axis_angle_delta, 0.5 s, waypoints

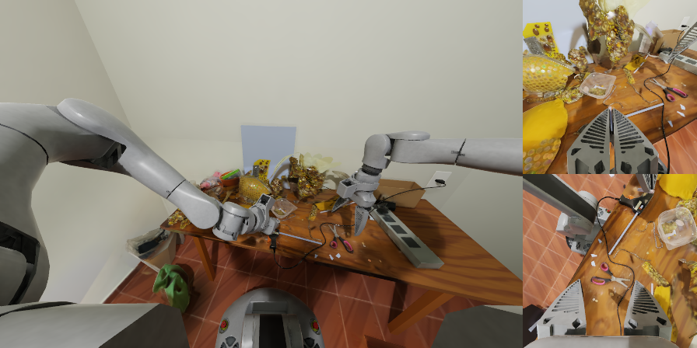R 320 -317 133, -2 10 -99, 96 28 1, 119. L 350 -30 100, 60 -42 -68, -57 -82 1, 5. Base. Camera -121 26 623, 87 2 -50, 1 -100 -1

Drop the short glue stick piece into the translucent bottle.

right position: 0.0 0.0 0.0
left position: 4.3 10.9 3.0; rotation: -0.49 -0.77 0.41 10.4; gripper: 0.1
base: 0.0 0.0 0.0
